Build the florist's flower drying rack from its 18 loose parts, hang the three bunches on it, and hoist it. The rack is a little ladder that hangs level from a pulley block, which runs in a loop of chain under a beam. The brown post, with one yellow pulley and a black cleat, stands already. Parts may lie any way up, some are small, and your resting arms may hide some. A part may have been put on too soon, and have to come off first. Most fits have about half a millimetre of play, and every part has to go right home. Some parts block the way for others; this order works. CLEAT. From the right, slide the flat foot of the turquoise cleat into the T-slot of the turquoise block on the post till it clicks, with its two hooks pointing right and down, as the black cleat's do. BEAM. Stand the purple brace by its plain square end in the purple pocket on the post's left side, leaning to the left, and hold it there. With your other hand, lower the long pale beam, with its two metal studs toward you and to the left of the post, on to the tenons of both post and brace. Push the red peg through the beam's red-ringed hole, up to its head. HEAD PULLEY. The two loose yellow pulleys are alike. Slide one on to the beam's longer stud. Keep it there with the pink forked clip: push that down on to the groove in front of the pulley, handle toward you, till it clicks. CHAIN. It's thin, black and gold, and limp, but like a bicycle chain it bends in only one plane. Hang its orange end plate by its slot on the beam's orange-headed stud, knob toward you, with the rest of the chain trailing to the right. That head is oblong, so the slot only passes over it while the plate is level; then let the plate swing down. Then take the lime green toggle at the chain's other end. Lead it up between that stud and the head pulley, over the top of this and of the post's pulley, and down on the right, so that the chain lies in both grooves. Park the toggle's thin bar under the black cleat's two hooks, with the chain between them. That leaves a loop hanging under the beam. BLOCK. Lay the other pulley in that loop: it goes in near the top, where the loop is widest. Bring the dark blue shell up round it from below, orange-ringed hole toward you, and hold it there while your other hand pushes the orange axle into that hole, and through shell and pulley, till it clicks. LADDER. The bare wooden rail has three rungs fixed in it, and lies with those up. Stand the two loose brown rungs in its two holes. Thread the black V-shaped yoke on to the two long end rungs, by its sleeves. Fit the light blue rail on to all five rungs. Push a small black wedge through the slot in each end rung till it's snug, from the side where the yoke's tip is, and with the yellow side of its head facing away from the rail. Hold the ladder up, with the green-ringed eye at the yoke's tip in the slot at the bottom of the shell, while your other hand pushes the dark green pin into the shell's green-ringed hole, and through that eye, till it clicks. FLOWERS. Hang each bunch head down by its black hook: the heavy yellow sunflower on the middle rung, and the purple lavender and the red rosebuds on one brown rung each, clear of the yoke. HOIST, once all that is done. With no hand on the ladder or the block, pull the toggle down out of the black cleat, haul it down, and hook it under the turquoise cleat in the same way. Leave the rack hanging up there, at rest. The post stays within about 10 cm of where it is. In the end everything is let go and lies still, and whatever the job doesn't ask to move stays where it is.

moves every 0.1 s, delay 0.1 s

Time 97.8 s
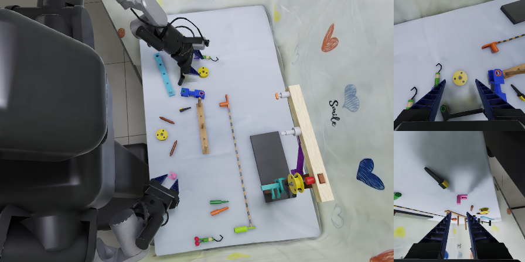C576 R479728265526581552410500544039e401661198 L507728379564576489483500401076e426620402

L500502501
hold
hold
hold
R502508502 L503508498500500500495
R503514504 L505514498500500500495
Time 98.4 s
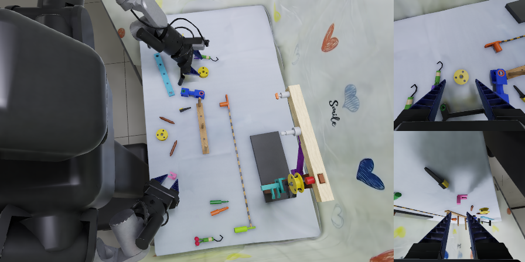C576 R480729265526581552410500544039e401661198 L507730379564576491486501401075e426622402

R503514504500499501500 L505513500
R502511503500499501494 L504510500
R502509502500499500494 L504509499
R502508502 L503508499
R502506502 L502506500
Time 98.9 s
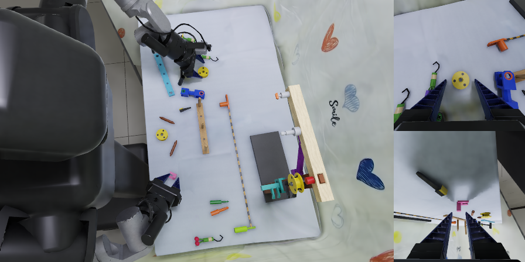C576 R481734267525581552410499543034e404664199 L509735378564576491486501401072e427628401

R501505502 L502505500
R501505502 L502505500
R501505502e505501495 L502505499
R502505501e505501494 L501505499
R501505500 L501504499
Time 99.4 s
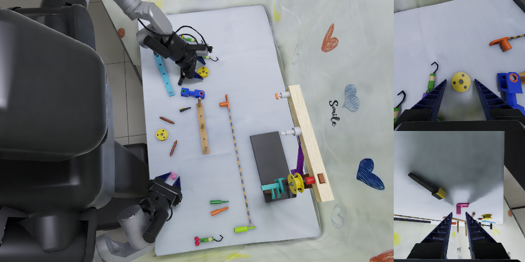C576 R481737268525581553410499544034e405665199 L510738378564576491486501401072e428630400

R500503500 L501502500
R500501499
R501500499500500500466 L500500500500500500461
R501500499500500500466 L499501500500500500461
R501501499500500500482 L500501500500500500475
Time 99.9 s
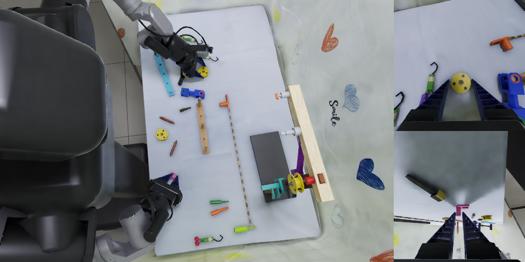C576 R481737268525581553410499543014e405665199 L511739378564576491486501401051e429631400

R500501499500500500490 L500500500499500500487
R500501499499500500490 L499500500499500500487
R500501499499500500490 L499500500500499500487
hold
hold
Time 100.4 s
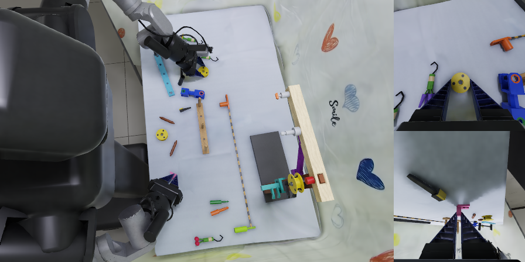C576 R481737268525581553410499543010e405665199 L511739379564576492486500401046e428631400

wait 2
R500485500 L500492500
R500470500 L500483500
R502477501 L504474494501501498490
R501493500 L508469485502503495490
L506477487501502495490
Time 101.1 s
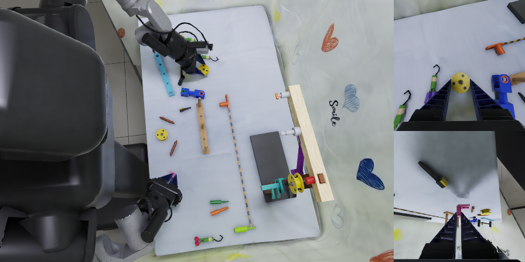C576 R481730268525582552410500543010e404664199 L511731376565575491485501401046e428626401

R500498501 L505481485502502494490
R501498501 L508477480504503491490
L510474474503504490490
L509475474504505489490
L510475475504505488490e486515496
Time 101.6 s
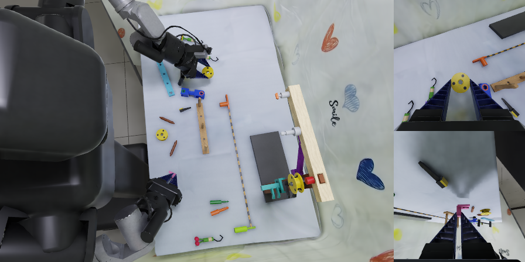C576 R481730268525582552410500543010e404664199 L515719366575565491480510403046e424626401

L507479478503503490490e487515495
L508478480505503489490
L509476477506505487490
L506483483503504491490
L506484484505504491490
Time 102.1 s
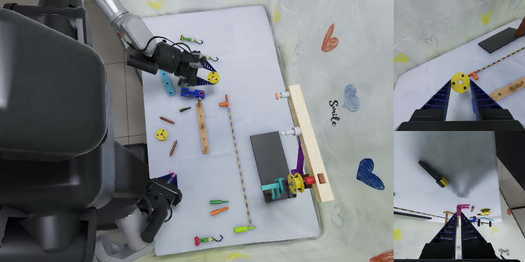C576 R481730268525582552410500543010e404664198 L519707354587549489475523406046e419634399

L509477479508505486490
Re501498495 L505486484503503492490
Re501498495 L504488486504503492490
L508479481508505487490e490521488
L507480478508505486490e489524485
